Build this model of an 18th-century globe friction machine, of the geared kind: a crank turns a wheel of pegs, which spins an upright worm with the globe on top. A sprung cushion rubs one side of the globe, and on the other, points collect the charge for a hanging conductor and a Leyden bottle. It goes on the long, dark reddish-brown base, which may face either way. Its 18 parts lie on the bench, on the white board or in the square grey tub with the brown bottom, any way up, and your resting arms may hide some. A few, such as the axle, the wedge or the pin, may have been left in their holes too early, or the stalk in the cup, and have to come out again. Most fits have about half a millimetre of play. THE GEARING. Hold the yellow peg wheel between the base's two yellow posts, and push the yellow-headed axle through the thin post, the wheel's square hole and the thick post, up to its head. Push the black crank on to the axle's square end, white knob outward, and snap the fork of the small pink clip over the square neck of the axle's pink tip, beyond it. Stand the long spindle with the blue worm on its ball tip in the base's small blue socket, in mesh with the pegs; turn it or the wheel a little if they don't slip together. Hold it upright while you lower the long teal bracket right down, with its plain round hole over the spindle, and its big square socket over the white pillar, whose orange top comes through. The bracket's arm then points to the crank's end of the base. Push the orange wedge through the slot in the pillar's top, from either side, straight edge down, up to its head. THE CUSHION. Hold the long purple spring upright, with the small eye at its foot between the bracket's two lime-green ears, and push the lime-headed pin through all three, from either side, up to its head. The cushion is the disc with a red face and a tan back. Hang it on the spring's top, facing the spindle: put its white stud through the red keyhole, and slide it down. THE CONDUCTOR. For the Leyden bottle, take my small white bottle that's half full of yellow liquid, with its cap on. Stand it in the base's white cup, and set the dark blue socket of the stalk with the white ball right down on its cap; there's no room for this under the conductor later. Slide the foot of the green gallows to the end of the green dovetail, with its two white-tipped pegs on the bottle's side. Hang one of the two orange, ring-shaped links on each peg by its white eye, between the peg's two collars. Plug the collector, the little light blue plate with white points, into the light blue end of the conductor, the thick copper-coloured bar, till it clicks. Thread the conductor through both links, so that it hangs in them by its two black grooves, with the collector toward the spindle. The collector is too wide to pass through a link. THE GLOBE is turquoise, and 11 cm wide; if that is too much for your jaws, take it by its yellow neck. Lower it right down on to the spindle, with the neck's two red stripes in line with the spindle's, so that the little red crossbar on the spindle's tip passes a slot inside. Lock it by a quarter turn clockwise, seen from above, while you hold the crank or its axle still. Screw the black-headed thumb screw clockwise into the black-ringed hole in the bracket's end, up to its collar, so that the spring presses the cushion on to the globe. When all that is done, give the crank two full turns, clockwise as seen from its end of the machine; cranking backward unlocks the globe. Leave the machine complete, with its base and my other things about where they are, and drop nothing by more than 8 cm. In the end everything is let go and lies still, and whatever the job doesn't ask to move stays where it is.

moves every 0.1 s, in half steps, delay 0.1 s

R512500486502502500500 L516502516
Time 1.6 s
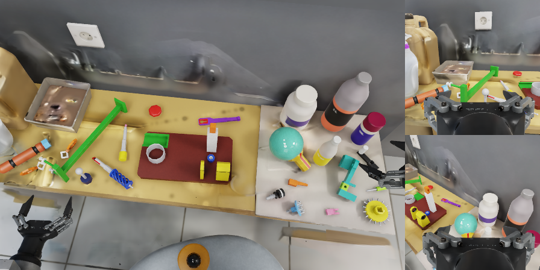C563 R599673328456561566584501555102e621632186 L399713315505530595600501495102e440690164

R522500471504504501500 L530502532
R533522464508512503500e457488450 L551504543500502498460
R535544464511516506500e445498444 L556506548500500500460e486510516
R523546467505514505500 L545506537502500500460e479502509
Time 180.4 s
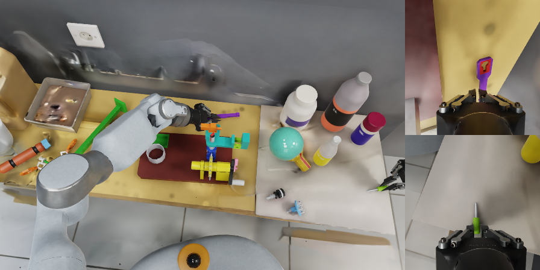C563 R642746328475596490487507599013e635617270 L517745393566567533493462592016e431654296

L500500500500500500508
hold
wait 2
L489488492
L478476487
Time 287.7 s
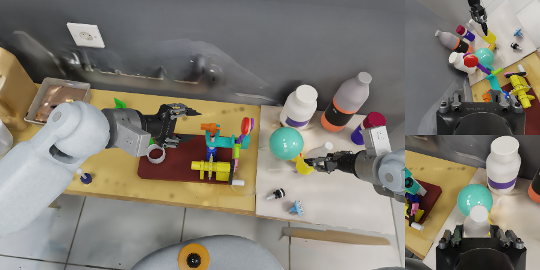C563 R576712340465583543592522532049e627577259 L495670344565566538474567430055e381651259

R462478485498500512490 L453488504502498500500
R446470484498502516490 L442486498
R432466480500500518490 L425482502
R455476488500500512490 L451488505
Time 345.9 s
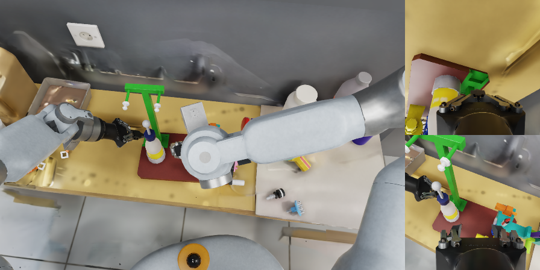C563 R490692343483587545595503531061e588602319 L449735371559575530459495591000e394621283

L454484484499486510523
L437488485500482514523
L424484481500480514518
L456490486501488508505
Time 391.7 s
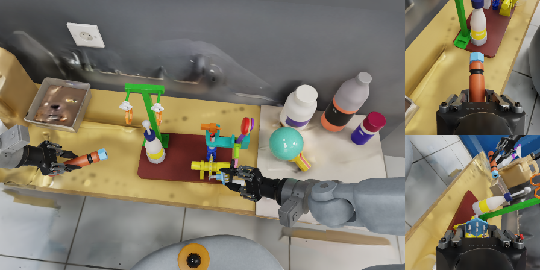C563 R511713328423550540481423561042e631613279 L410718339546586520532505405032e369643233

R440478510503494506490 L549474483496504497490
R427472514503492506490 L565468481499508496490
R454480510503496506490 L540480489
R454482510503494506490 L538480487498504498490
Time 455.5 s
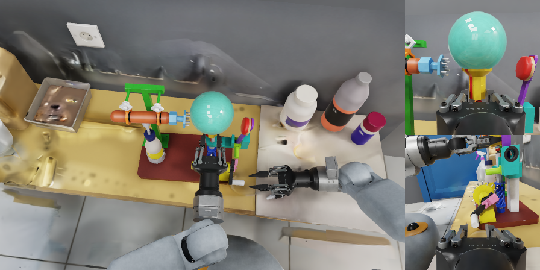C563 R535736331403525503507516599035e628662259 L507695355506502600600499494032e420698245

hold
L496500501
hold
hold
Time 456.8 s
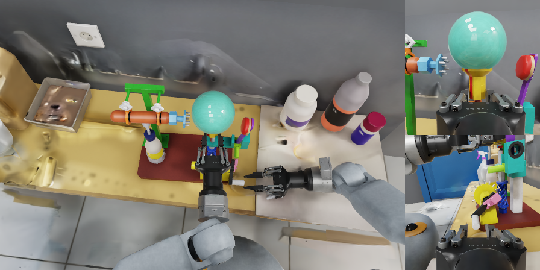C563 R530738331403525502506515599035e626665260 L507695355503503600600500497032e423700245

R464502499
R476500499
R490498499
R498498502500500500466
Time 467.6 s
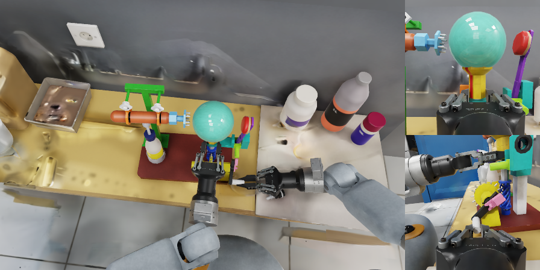C563 R525739331403525502506515599016e625667260 L508706355518497598598500482032e415697243

L500496500500538500490
L500498500500536500490
L498498500500536502490
L498498500502538502490
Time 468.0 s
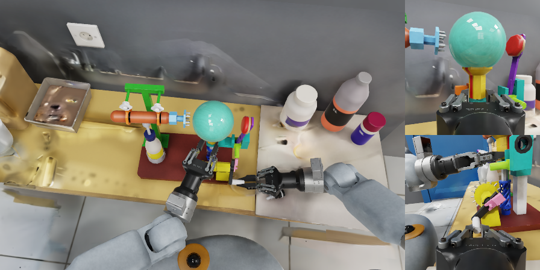C563 R525739331403525502506515599016e625667260 L509706355546497589589499454032e400687244

L498498500502538500490
L496498501502538500490
L496498501502538502490
L496498501502536502490
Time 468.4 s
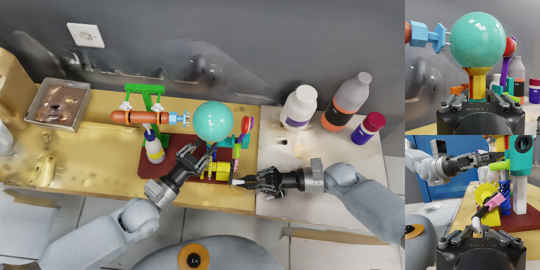C563 R525739331403525502506515599016e625667260 L509706354570497572572499430032e392677247

L496498501502536500490
L496498501502536500490
L496498501502536500490
L496500501502538500490
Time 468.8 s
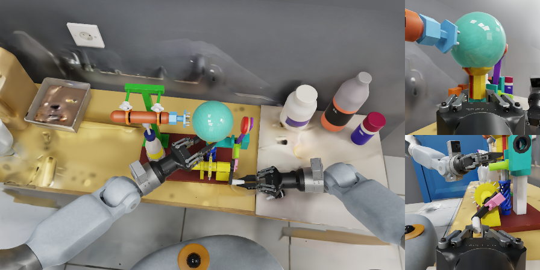C563 R525739331403525502506515599016e625667260 L509706353587497550550499413032e391672253

L495500503502538500490
R498496498 L494500503502520502490
R499492496 L493500505e506508499
R497488494 L495500503e503512490
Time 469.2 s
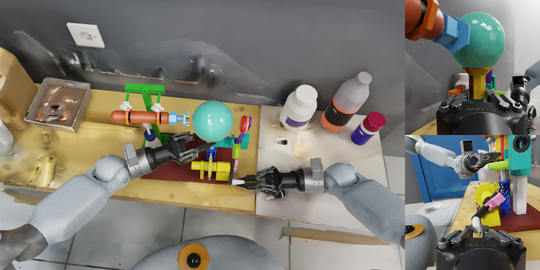C563 R525738331403525502506515599016e625666260 L509706353595497531531500405032e394670260

R497488492 L495498505
R497490494 L495498503
R497488494 L495498503
R497486492 L495498503
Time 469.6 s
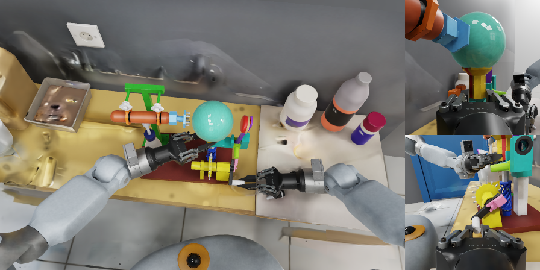C563 R525738330403526503507515599016e626665259 L509706353595497531531500405032e394672259

R497486494 L495498503
R497486494 L495498503
R497484494 L495498503
R497486494 L495498503
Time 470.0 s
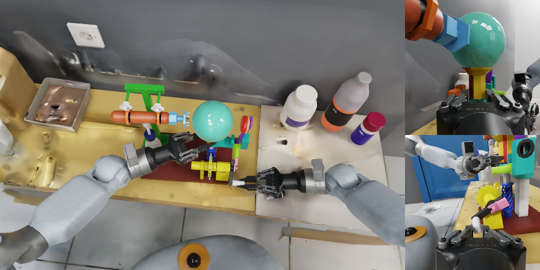C563 R525736329403526503507516599016e627664259 L509706353595497531531500405032e394672259

R497490495 L495498503e503510494
R496492497 L495498503e503510494
R496492497 L495498503
R496492497 L495498503
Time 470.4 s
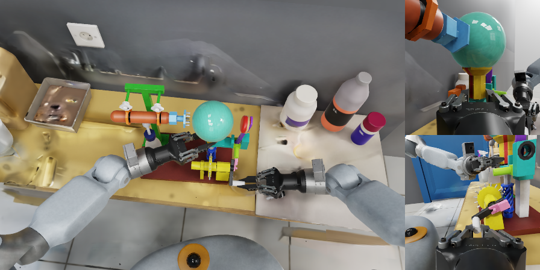C563 R525736329403526503507515599016e627663259 L509706353595497531531500405032e394673259

R498492498 L495498503
R498494498 L495498503
R498494498 L495498503
R498496500 L495498503
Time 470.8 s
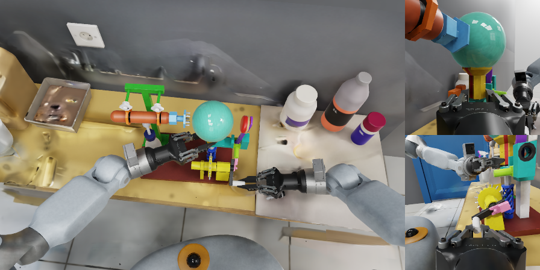C563 R525735329403525502507516599016e627663259 L509706353595497531531500405032e394673258

L495498503
L495498503
L495498503
L495498503
L495498503
R498498500500500500514 L495498503
R498498500500500500513 L495498503
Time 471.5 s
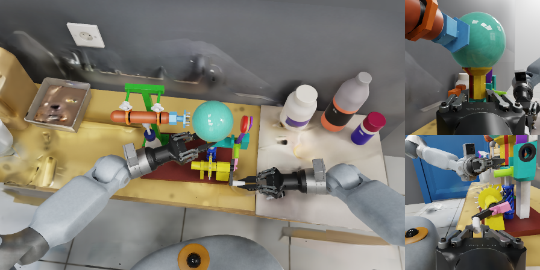C563 R525735328403525502506515599017e627663259 L509706353595497531531500405032e394673258

R500500500500500500510 L495498503
R512516502 L495498503
R510516501 L495498503
R506510501 L495498503
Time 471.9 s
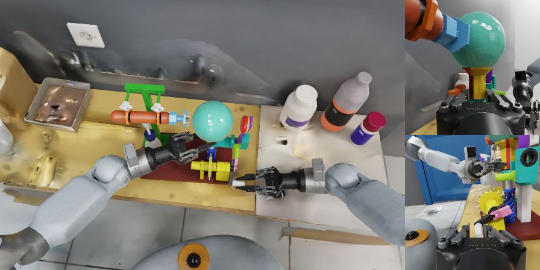C563 R524733328403524502506515599027e627663259 L509706353595497531531500405032e394673258

R504506501 L495498503
R512502500 L495498503
R520498499 L495498503
R541492498 L495498503
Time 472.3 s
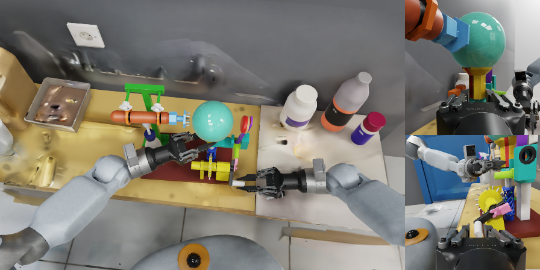C563 R526734328403525502506515599027e628662259 L509706353595497531531500405032e394673258

R557488500 L495498503
R542494502 L495498503
R516500502 L495498503
L495498503500500500514
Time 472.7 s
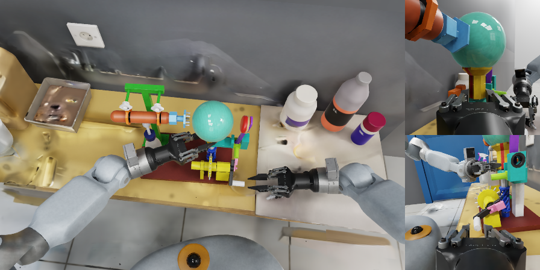C563 R533733328403525502506515599027e630659258 L509706353595497531531500405032e394673258

L495498503500500500509
L495500503500500498507
hold
L504500499
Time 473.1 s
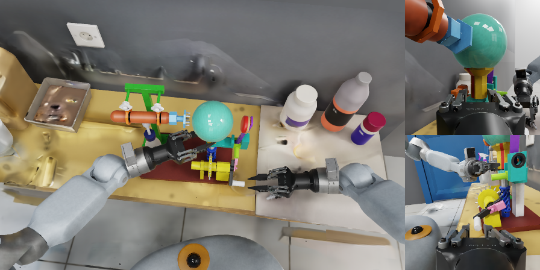C563 R533733328403525502506515599027e630659258 L507706354595497531531500405040e394673258

L504500499
R510498499503496494500 L495500495
R520496501506492487500 L485502492
R527496508509486481500 L462502485
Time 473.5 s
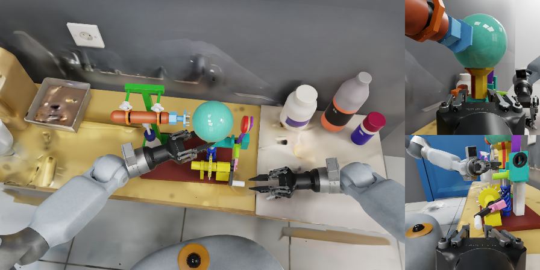C563 R535733327404528501505514599027e630658258 L507706354595496531531500405040e394673258

R528498514511484479500 L448504479
R531506524513482476516 L449502477498492502500
R534514529514480472516 L459500474494486503500
R540514534512482473511 L459492460490486503500
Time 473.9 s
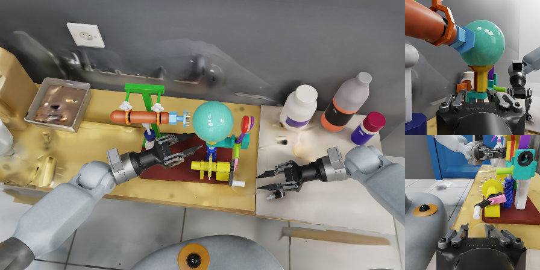C563 R542735329411544491493507600036e631654262 L497706351593498536536498407040e388670251

R546514533511482475500 L452488451490486503500e452472423
R535512525509488481500 L461488458492488503500e462478436
R538502517506490485500 L460486468492492503500
R554498505506486483500 L449480473491492505500
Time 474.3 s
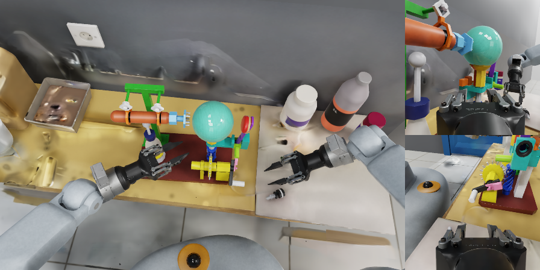C563 R550738334421559484482502598043e630653266 L487705344589504546546493411040e379664238

R566496507509486479500 L433482477491490507500
R540496505506494487500 L466486481495496503500
R529486492503494490500 L465488493495498505500
R540480475502490488500 L448486499493496507500
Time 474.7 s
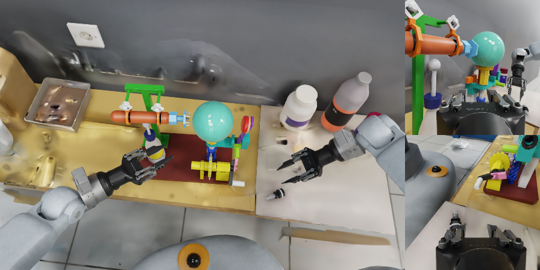C563 R560737334429568482475500597043e631649267 L477703341586510550551490415040e374657230

R552476471504488484500 L426480506493494507500
R531486482503492490500 L460486498
R506496483501494492500 L459488504497498506500
R498504473501492490500 L446488509495498507500
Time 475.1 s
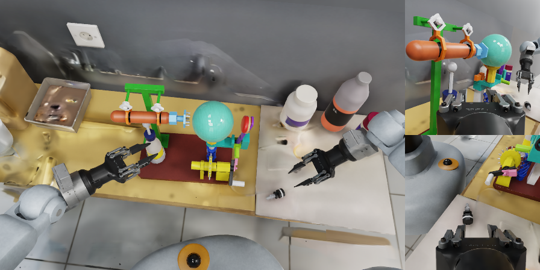C563 R568734330436574479469501595043e634642265 L466700341584516552554488417040e371651226

R498504471501490490500 L429480516495498509500
R499502480499494494500 L454488510
R497500492 L454488514499498506500
L443490514495500505500
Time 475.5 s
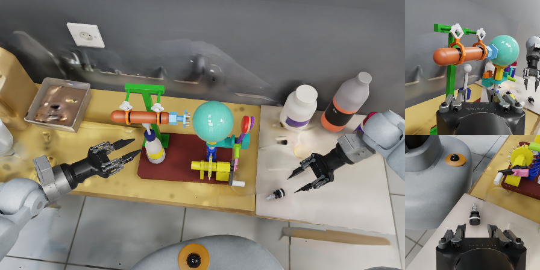C563 R567734327441577476465502594043e635640264 L455698343582522552556488418040e369646224

Re501486504 L426484524497498508500
Re501486506 L451488517499498506500
L454490514497500508500
L443490514495502509500
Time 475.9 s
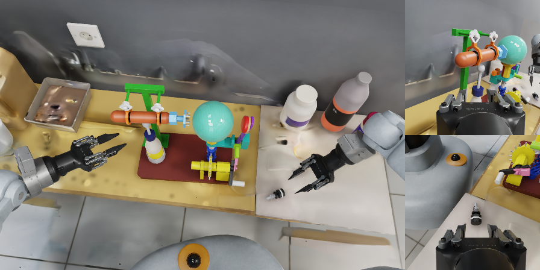C563 R567734326442578476465503594043e635638265 L444696347581527552557488418040e368644224

L426482526497498510500
L453488518499498506500
L453490516499500506500
L443490514497502510500
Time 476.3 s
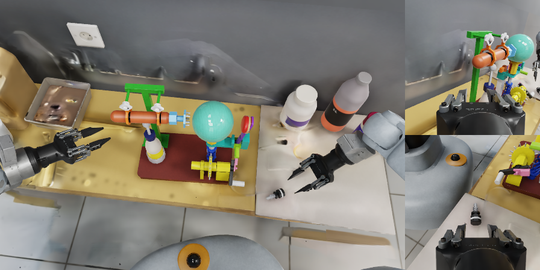C563 R567734326442578476465502594043e635638265 L433694350579533551557489419040e368642225

L428484526496500512500
L457486518499502506500
L457488518499502508500
L445490515496504512500
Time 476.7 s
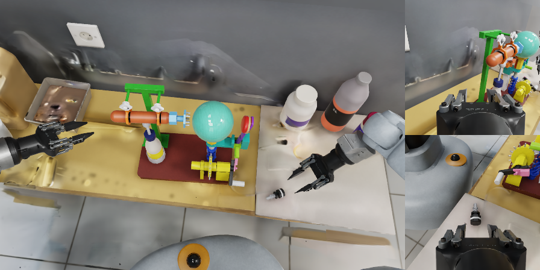C563 R567734326442578476465502594043e635638265 L422692353577539550557491418040e368640228

L430482523496502514500
L455488516497500508500
Re501488504 L464488513499502508500
Re501488504 L465494507496506512500
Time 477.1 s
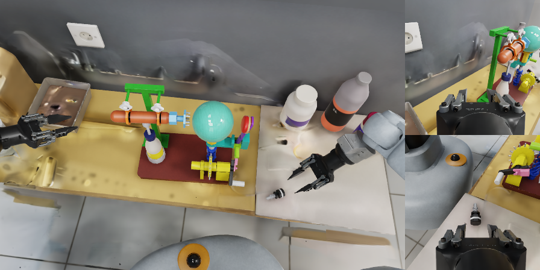C563 R567734326441577476465502594043e635638265 L412689356575547547556493418040e368639232

L462488513498502512500
L468492510499502510500
L477496505497504508500
L487498504
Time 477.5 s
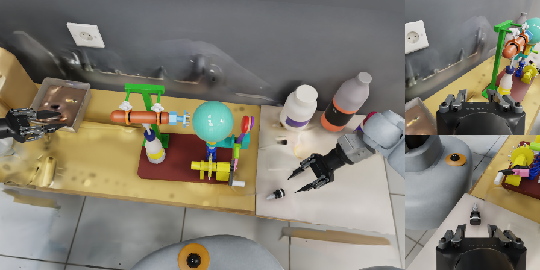C563 R567734326442578476465502594043e635637266 L404687358572554545555497416040e369637236

L490498503499502504500
L488502498499502506500
L490498501
L492498499497504504500
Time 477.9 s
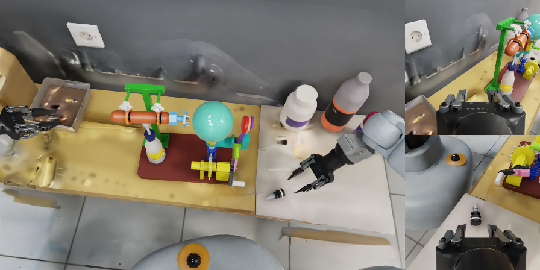C563 R567734326442577476465502594043e635637266 L402687359570556544554498416040e369637238

L494500499497504506500
L494498503
L492500499499502504500
L496502499
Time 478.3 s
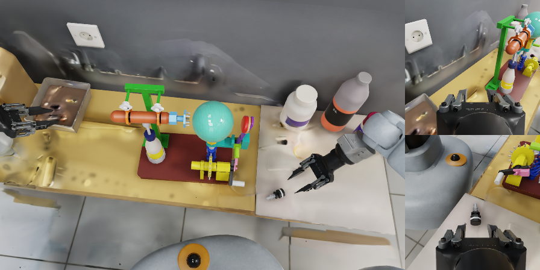C563 R567734326441577476465502594043e635637266 L400686359569558543553499415040e369636239

hold
L503504496e499490504
L503504496e499490504
L499504496
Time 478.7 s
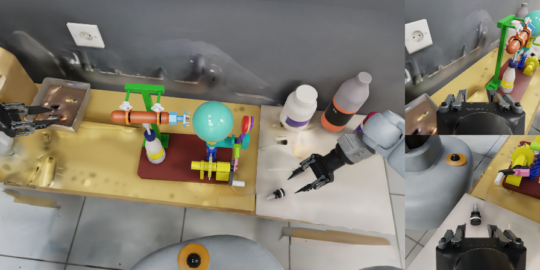C563 R567734326441577476465502594043e635637266 L400686360569559543553499415040e369635239

hold
hold
hold
hold
hold
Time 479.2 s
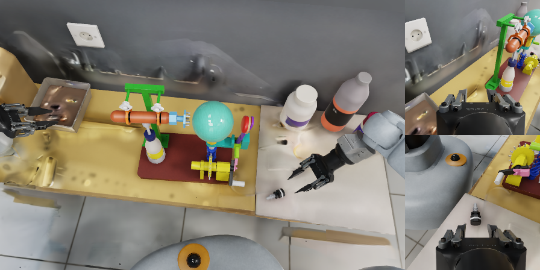C563 R567734326441577476465502594043e635637266 L400686359569559542553499415040e369634239

hold
R490512497
R481524493
R474532486
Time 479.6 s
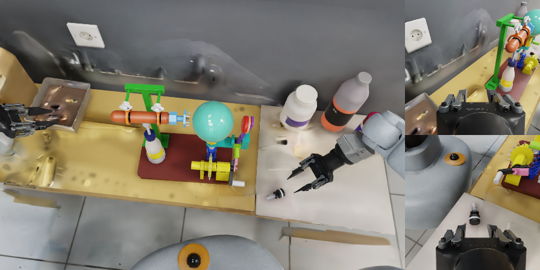C563 R567735327442578477465502594043e635637266 L400686359569559542553499415040e369634239

R476530485
R486518488
R487516490
R487518492
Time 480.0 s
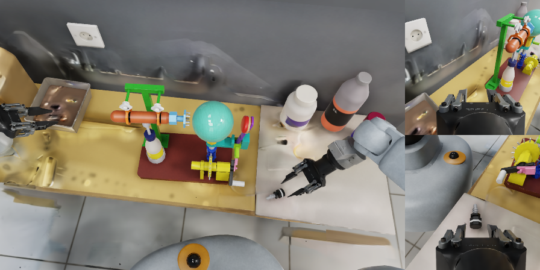C563 R563740325441578477465502594043e634640267 L400686359569559542553499415040e369634239

R483518490
R491510493
R493508495
R493510495
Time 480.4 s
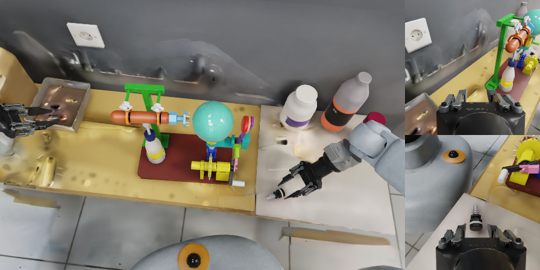C563 R561742324441578476465502594043e634641267 L400686359569559542553499415040e369634239

R491512495
R491510493
R491510495
R493510493
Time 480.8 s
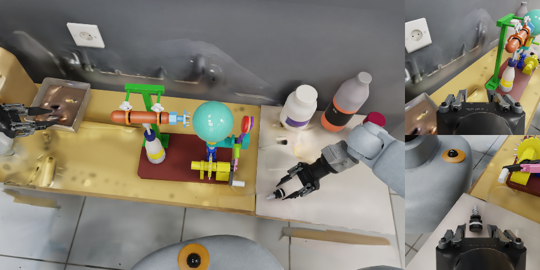C563 R560744324441578477465502594043e634642267 L400686359569559542553499415040e369634239

R495508495500498500460
R497504495500498500460
R496502497500500500470
R498502498500500500476
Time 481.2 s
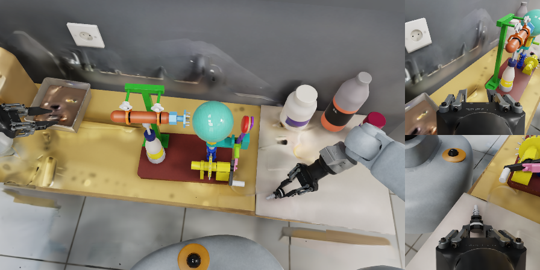C563 R559745323442578476465502594026e633643267 L400686359569559542553499415040e369634239

R501502496498500500476
R501502496498498500476
hold
hold
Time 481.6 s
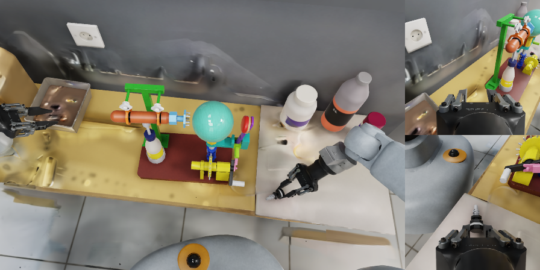C563 R559745323442577476464502593026e633643267 L400686359569559542553499415040e369634239

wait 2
R499486506503502506490
R496472512508502513490
R493470535511504520490
R484474554515504522490
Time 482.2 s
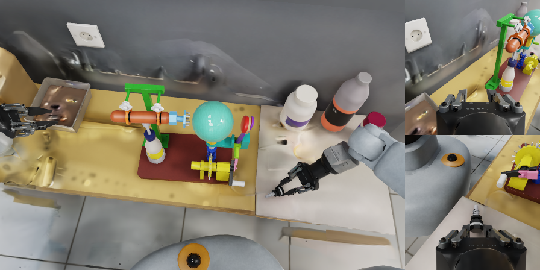C563 R558742325436574479465496594026e634642267 L400686359569559542553499415040e369634239

R479488568517508521490
R476494571518510519490
R477498567516508516490
R475500567520510515490e484546500
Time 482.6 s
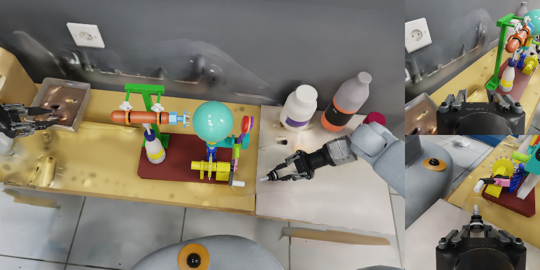C563 R553740338425566491471480594026e632647268 L400686359569559542553499415040e369634239

R472500573524514515490e485546494
R477500549516512512490
R480498540519512511490
R477490547529514512490
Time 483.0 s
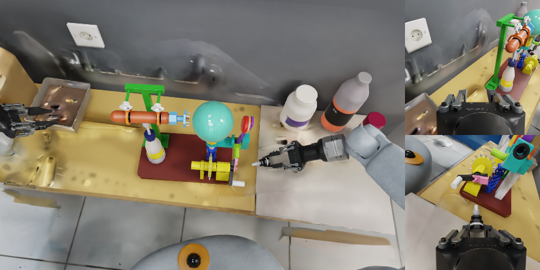C563 R548740350420559507481464591026e629654267 L400686359569559542553499415040e369634239

R478484531531516510490
R479478519529516508490
R486472502529514506490e516490456
R490466497532514504490e518484454
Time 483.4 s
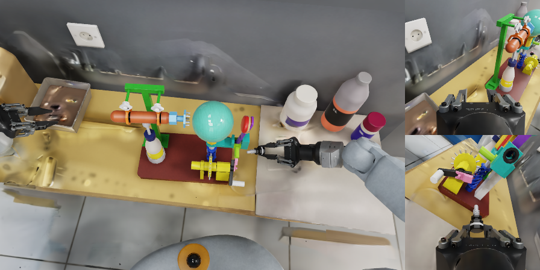C563 R545737359419550530495443582026e631653263 L400686359569559542553499415040e369634239

R495460489532514502490
R496456483530514502490
R497454479530512502490
R499454476530510500490
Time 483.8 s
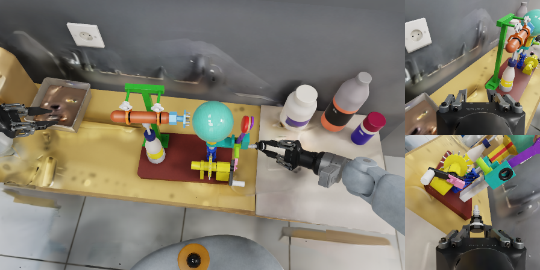C563 R545728359423538550505424565026e635647255 L400686359569559542553499415040e369634239

R503454478531512498490
R503454478533512498490
R501456476533510496490
R503458478531510496490
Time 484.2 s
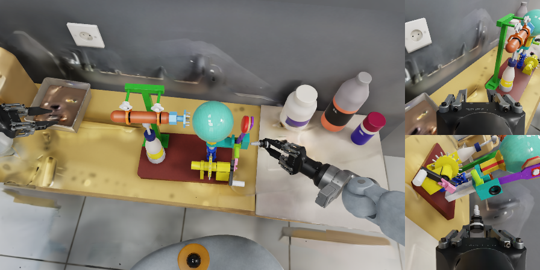C563 R547718357429524566508410542026e638640252 L400686359569559542553499415040e369634239

R502456484531510496490
R504460486533510496490e501510478
R502464488533508496490e496528469
R503470490533510496490
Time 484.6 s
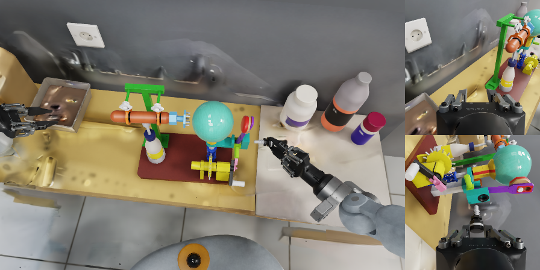C563 R548709354435509575507402518026e638639249 L400686359569559542553499415040e369634239

R503474496533510496490
R500480500533510496490
R500486502533510496490
R497492504531508496490
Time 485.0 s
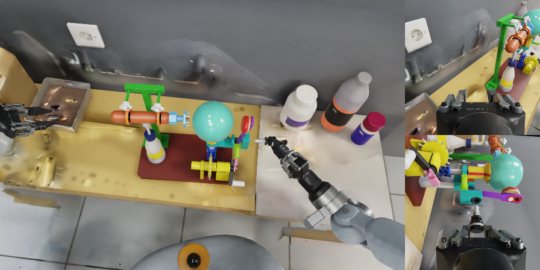C563 R548704353439492579503400492026e636649243 L400686359569559542553499415040e369634239

R497498506525508495490
R497500508521506497490
R497500504510502499490
R503500505
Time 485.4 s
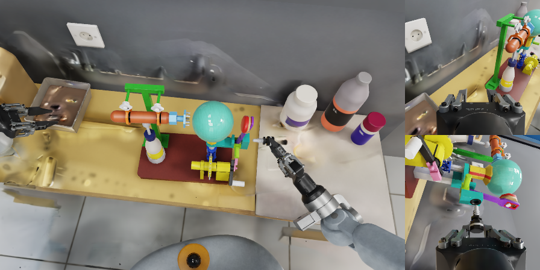C563 R546704353442480579500403475026e632659240 L400686359569559542553499415040e369634239

R501496504
R501496504
R502496502
R502498502
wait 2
R500498500
R498498498500502502490
R494498499
R488500498
